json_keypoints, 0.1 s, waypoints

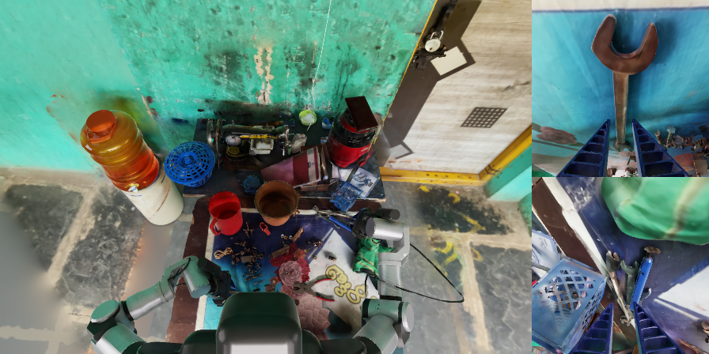R 522 -393 72, 45 8 -89, -83 41 -38, 24. L 259 95 17, -2 -31 -95, 100 -6 0, 28. Camera 33 -45 1310, 50 1 -87, -1 -100 -1
{"right": {"points": [468.7, -402.9, 178.6, 540.7, -402.1, 80.0, 503.9, -383.9, 63.3]}, "left": {"points": [262.1, 132.9, 130.5, 283.0, 93.9, 16.5, 235.4, 96.9, 16.7]}}

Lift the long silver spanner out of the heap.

{"right": {"points": [472.6, -405.2, 172.0, 546.6, -402.1, 75.1, 510.3, -385.0, 57.8]}, "left": {"points": [261.0, 133.9, 130.7, 282.9, 94.6, 16.9, 235.2, 97.0, 17.0]}}
